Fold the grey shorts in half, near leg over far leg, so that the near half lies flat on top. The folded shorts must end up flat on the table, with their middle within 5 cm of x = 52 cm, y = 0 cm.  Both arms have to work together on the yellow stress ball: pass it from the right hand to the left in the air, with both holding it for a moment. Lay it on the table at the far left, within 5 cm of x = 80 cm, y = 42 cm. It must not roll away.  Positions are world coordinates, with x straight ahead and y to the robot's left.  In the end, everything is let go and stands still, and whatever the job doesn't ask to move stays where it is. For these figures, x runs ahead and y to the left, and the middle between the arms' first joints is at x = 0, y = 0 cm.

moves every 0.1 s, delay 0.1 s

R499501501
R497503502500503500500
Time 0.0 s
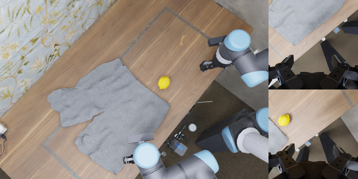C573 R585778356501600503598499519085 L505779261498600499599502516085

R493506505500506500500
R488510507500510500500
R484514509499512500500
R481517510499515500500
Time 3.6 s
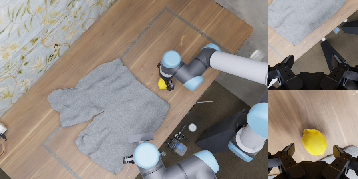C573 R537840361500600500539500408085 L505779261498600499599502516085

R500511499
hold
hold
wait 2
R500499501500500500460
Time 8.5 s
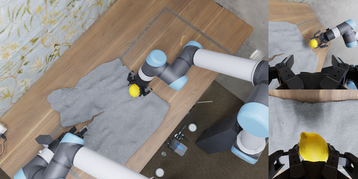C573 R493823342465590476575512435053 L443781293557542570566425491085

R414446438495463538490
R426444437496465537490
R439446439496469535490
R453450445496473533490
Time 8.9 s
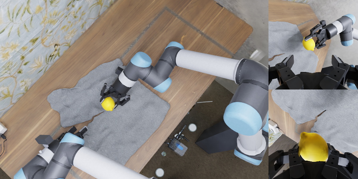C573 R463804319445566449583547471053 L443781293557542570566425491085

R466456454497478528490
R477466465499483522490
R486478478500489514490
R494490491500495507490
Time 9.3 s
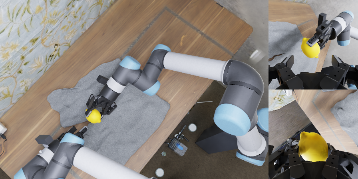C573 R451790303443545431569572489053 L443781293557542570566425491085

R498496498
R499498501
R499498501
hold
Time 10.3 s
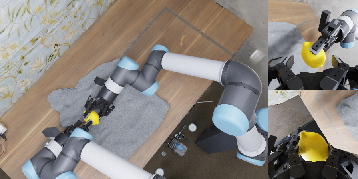C573 R450788302443542430566574491053 L448787302557542570566425491085

L506502505
L501499499
hold
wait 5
L501499500500500500471
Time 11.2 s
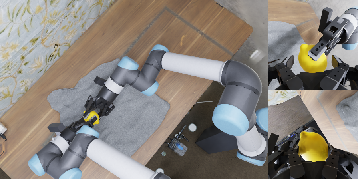C573 R450788302443542430566574491053 L451789305557542570566425491085

L501499500500500500471
L501499500500500500472
L500500500500500500486
hold
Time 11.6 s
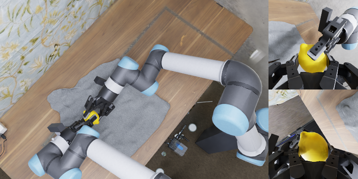C573 R450788302443542430566574491053 L451788305557542570566425491057

hold
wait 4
R500500500500500500532
R500500500500500500532
R501500500500500500532
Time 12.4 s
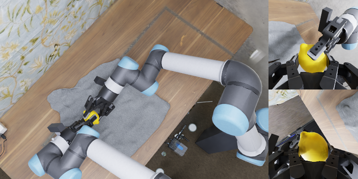C573 R450788302443542430566574491056 L451788305557542570566425491057

R501500500500500500526
R501500500500500499515 L500500500500500500460
L500500500500500500460
L500500500500500500460
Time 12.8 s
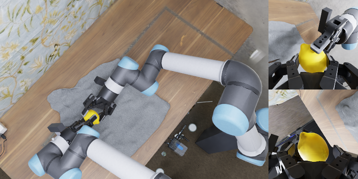C573 R450789302443542430567574491085 L451788305557542570566425491054

L500500500500500500460
L500500500500500500460
L500500500500500500460
hold
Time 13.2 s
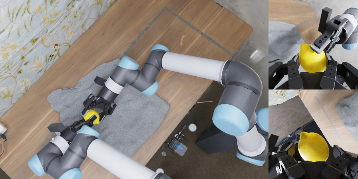C573 R451788302443543430567574491085 L451788305557542570566425491053

hold
R505495507
R511489513
R520479525
R526474531
R531469538
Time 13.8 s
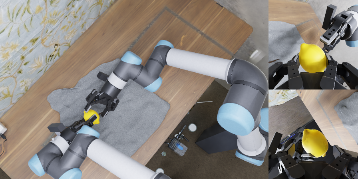C573 R455784307443543430567574491085 L451788305557542570566425491053

R532467539
R530468537
R527471533
R516483520
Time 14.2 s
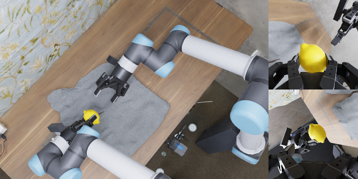C573 R466772321443543430567574491085 L451788305557542570566425491052

R507492509
hold
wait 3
R503501501500501500500
R512505502502503497500
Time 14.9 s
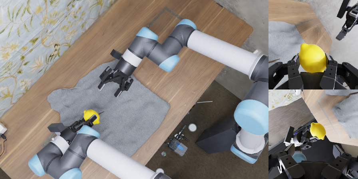C573 R469769325443543430567574491085 L451788305557542570566425491052

R526512503505507494500
R541519504508511490500
R553525506510516488500
R563530508511521486500
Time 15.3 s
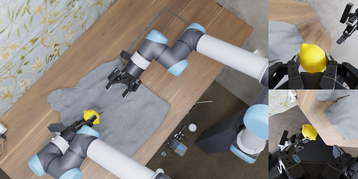C573 R479774326441552439572569489085 L451788305557542570566425491052

R570534510512525486500
R576537512512529486500
R579538513512532488500
R581538513511534491500
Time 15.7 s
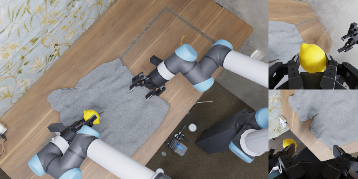C573 R505786329436570468577559474085 L451788305557542570566425491052

R579537512510534494500
R575534510509533497500
R568531508508531499500
R557525507506526500500
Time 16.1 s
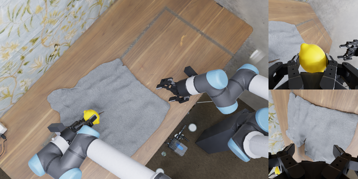C573 R533799333435576505565558451085 L451788305557542570566425491052

R544519505504520500500
R527512503503513501500
R513506501502506501500
R504502501
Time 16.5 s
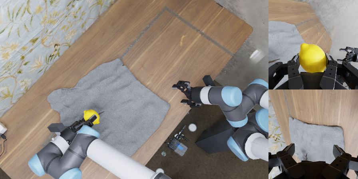C573 R547805335438575524552562441085 L451788305557542570566425491052

R501501500
hold
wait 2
L499503500499500501490
L495510501496501502490
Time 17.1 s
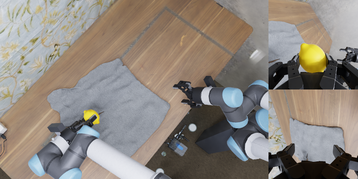C573 R548805335438574524551562441085 L451788305557542570566425491052

L488521501491501503490
L480532501485501504490
L472542501480500506490
L464549500477499508490
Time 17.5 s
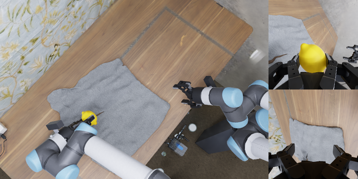C573 R548806335438575524551562441085 L447796305556553563569427500052

L457554499475497510490
L450556497473495511490
L443556497473494513490
L438554495473492515490
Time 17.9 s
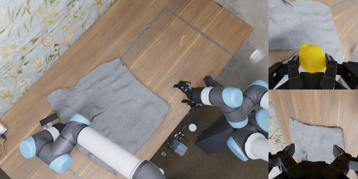C573 R548806335438575524551562441085 L431816304546577544576440524052

L436550495474490517490
L436544494476488517490
L437538495478488517490
L441532495481489517490
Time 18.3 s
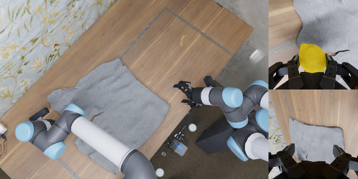C573 R548806335438575524551562441085 L409833302525595520581468549052

L448526496484490516490
L457519496488491514490
L467513497492492511490
L479508499495495507490
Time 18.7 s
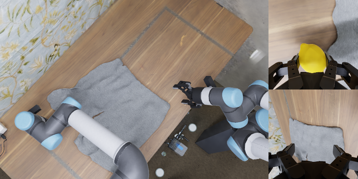C573 R548806335438575524551562441085 L391841300505600503577494563052

L490504500498498503490
L497502501
hold
hold
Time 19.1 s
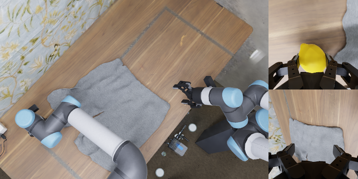C573 R548806335438575524551562441085 L388843299500600500576500565052

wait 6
L500501500
L500502500
L500503500
L500503499
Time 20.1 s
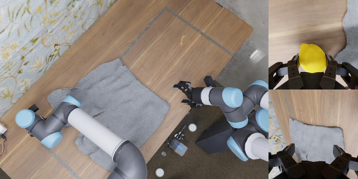C573 R548806335438575524551562441085 L387843300500600500576500565052

L500504499
L501504499
L501504499
L501504499
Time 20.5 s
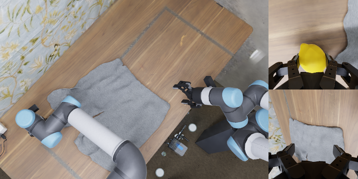C573 R548806335438575524551562441085 L387844300500600500576500565052

L501504499
L501505499
L501505499
L501505499
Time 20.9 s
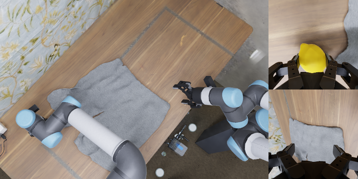C573 R548806335438575524551562441085 L387845300500600500576500565052

L501505499
L501505499
L502505499
L500500500
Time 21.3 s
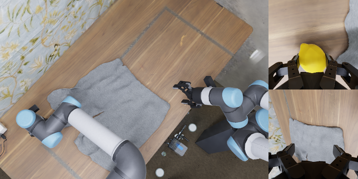C573 R548806335438575524551562441085 L387846300500600500576500565052

hold
hold
L502502499
L501502499
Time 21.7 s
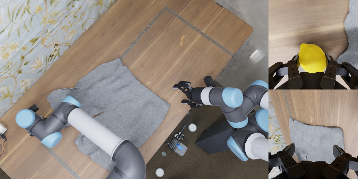C573 R548806335438575524551562441085 L387845300500600500576500565052

hold
hold
hold
L501500499500500500533
L501499499500500500533
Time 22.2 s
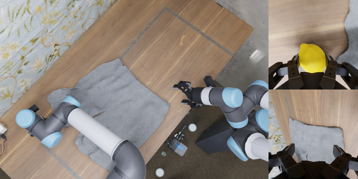C573 R548806335438575524551562441085 L387846300500600500576500565052

L500499500500500500533
L500498500500500501526
L499492500501500501515
L500486500
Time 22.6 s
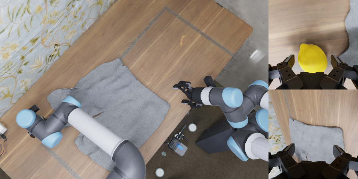C573 R548806335438575524551562441085 L387846300500600500576500565083

L499470501
L499458501
L499445501
L501441499
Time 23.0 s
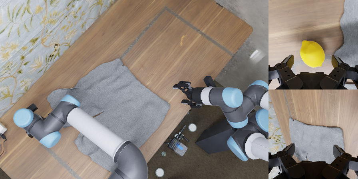C573 R548806335438575524551562441085 L387837299500600500576500565085

L504446497
L506453495
L504471497
L501484499
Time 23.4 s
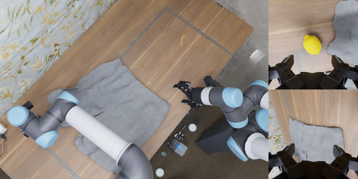C573 R548806335438575524551562441085 L389821298500600500576500565085

L499494500
L499495500
L499496500
L499498500
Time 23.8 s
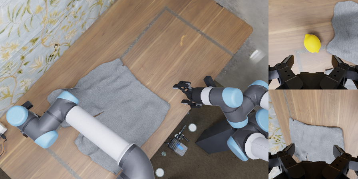C573 R548806335438575524551562441085 L389819298500600501576500565085

hold
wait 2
L502500501500501500500
L508501505500503500500
L518502510500507500500
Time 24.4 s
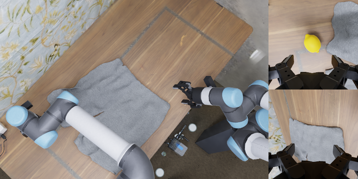C573 R548806335438575524551562441085 L390818298500600501576500565085

L530504515499511500500
L540506518499515500500
L549508520500518500500
L558510519500521500500
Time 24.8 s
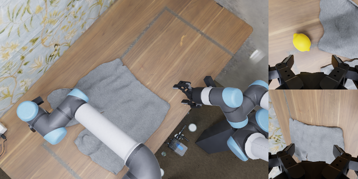C573 R548806335438575524551562441085 L400820303500600500585500553085

L566512517500524500500
L573514513499526500500
L578516508500527500500
L583517503500528500500
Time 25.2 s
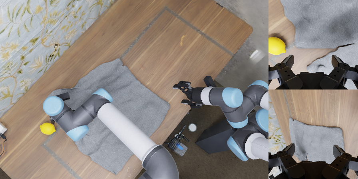C573 R548806335438575524551562441085 L424824309500600500597500526085

L586518496500529500500
L587520489499529500500
L585521481499529500500
L582522475499528500500
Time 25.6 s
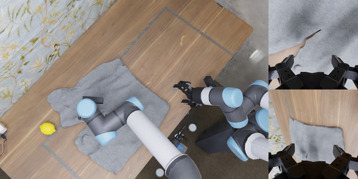C573 R548806335438575524551562441085 L455830307500600500600500490085

L578522470500528500500
L573523466500527500500
L566522463500525500500
L559521462499523500500
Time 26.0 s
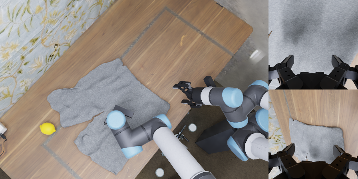C573 R548806335438575524551562441085 L482838296500600500590500457085

L550519463499520500500
L542517466500518500500
L533514471500514500500
L524511478500511500500
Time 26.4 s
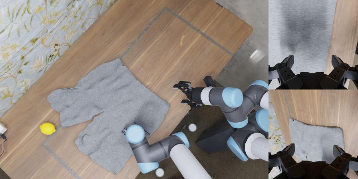C573 R548806335438575524551562441085 L500844283500600500577500436085

L515508486499507500500
L507504493500503500500
L503502498
hold
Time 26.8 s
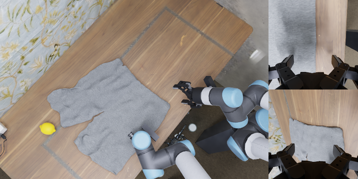C573 R548806335438575524551562441085 L505846279500600500572500430085

L501502499
L501502499
L501502499
L500502499
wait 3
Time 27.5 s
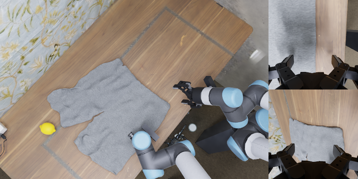C573 R548806335438575524551562441085 L505847279500600500572500430085

hold
L501500499499500500460
L502501499499500500460
L503501500500500500460
L502501501500500500460
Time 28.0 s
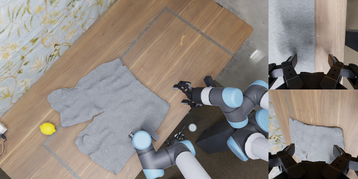C573 R548806335438575524551562441085 L505847278500600499572500430063

L501501501500500500470
L500501500500500500482
L500501501501500500494
hold
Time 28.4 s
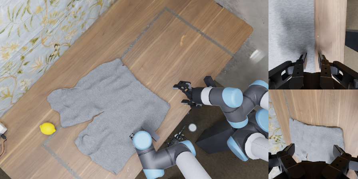C573 R548806335438575524551562441085 L506847278500600500572500430026

L500501500
L500502500
L500502500
hold
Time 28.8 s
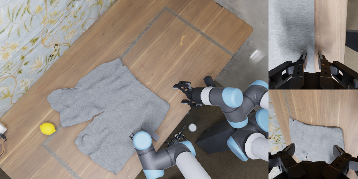C573 R548806335438575524551562441085 L506848279500600500572500430025

L500501500
L500502500
L500502500
hold
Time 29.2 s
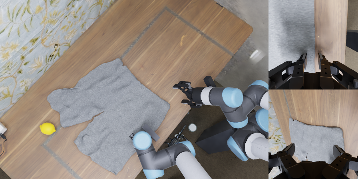C573 R548806335438575524551562441085 L506848279500600500572500430025

L500500500
hold
L500499500
L500498500
L500497500
L500497500
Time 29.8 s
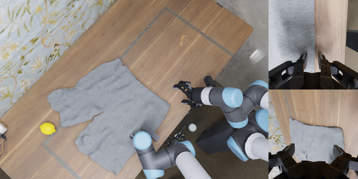C573 R548806335438575524551562441085 L506848278500600500572500430025

L500498501
L500498502
L500498502
L500498501500500500475
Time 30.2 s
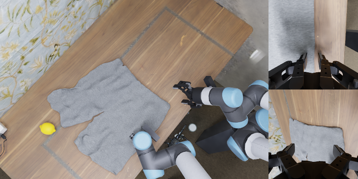C573 R548806335438575524551562441085 L506848278500600500572500430025

L500499501500500500475
L500499501501500500475
L499499501501500500490
L500500501500500500494
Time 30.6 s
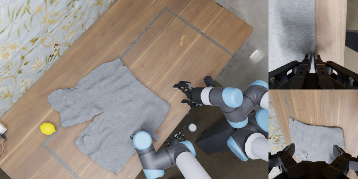C573 R548806335438575524551562441085 L506848279500600500572500430006

L500500500500500500495
L500500500500500500495
hold
hold
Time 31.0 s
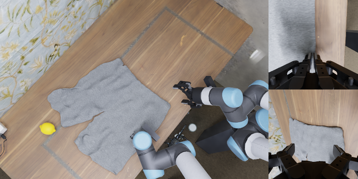C573 R548806335438575524551562441085 L506848279500600500572500430005

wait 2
L499493500496500497495
L499484501492500494495
L498474503487500489495
L497469504486500487495
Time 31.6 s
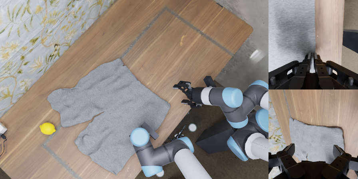C573 R548806335438575524551562441085 L506844279505600494572492431005

L495469506484500486495
L494471507484500486495
L493473509484500486495
L492473509484500486495
